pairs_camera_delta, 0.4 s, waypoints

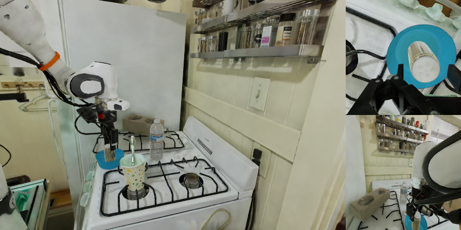R -273 134 753, -5 96 29, -64 -25 73, 65. Camera 482, 5 -95 -30

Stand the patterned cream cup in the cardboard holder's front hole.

position x=+24 y=-75 z=-24 rotation rx=-4.3 ry=-0.8 rz=+6.1 grip=-1
